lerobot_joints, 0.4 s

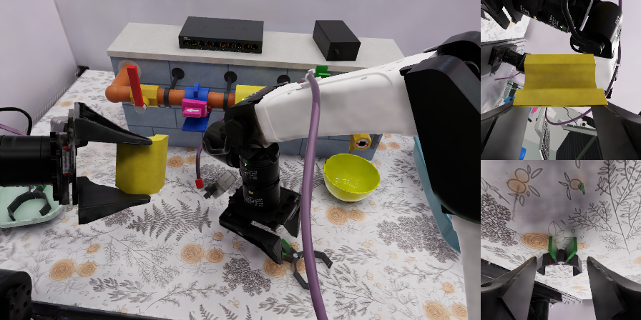R joints 53 120 86 -64 1 -11, 200 -53 31, -7 -13 -99, 90 -44 -1, 60. L joints 1 29 29 -32 61 -84, 142 141 242, 42 -87 -25, 45 -4 89, 69. Camera -113 2 519, 72 5 -69, 11 -99 4
{"right_j1.pos": 53.3, "right_j2.pos": 120.0, "right_j3.pos": 86.3, "right_j4.pos": -64.3, "right_j5.pos": 0.7, "right_j6.pos": -10.6, "right_grip.pos": 65, "left_j1.pos": 0.6, "left_j2.pos": 29.3, "left_j3.pos": 28.8, "left_j4.pos": -31.5, "left_j5.pos": 61.0, "left_j6.pos": -83.9, "left_grip.pos": 75}

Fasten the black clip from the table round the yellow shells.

{"right_j1.pos": 53.3, "right_j2.pos": 126.1, "right_j3.pos": 89.9, "right_j4.pos": -66.7, "right_j5.pos": 1.6, "right_j6.pos": -9.5, "right_grip.pos": 65, "left_j1.pos": 0.6, "left_j2.pos": 29.3, "left_j3.pos": 28.8, "left_j4.pos": -31.5, "left_j5.pos": 61.0, "left_j6.pos": -83.9, "left_grip.pos": 31}
